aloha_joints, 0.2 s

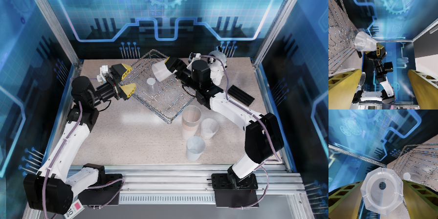R joints 30 93 69 13 -9 61, 436 -22 306, 76 62 -18, 17 -46 -87, 70. L joints -10 60 50 10 43 -91, 312 132 375, 60 -80 -1, 1 0 100, 92. Camera -173 3 961, 51 1 -86, 0 -100 -1
[-0.174, 1.051, 0.881, 0.181, 0.757, -1.590, 0.99, 0.525, 1.618, 1.209, 0.231, -0.153, 1.060, 0.76]

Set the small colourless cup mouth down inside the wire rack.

[-0.172, 1.049, 0.876, 0.193, 0.765, -1.597, 1.00, 0.481, 1.752, 1.331, 0.131, -0.219, 0.811, 0.58]
